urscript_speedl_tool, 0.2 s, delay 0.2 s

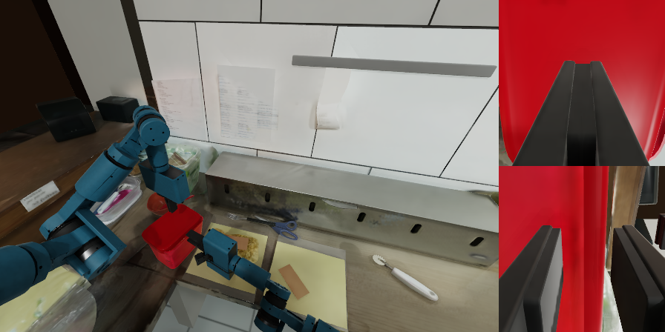R -173 568 416, -85 -2 52, 1 -100 -1, 19. L -236 498 473, 0 100 1, 86 0 -51, 0. Base. Camera 689, 0 58 81, 100 -1 0

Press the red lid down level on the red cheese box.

speedl(in_tool([0.000, 0.000, 0.000, 0.00, 0.00, 0.00]), a=5) # right
rq_move(232) # right
speedl(in_tool([-0.009, -0.003, 0.055, 0.00, 0.00, 0.00]), a=5) # left
rq_move(255) # left
set_base([0.000, 0.000, 0.00])
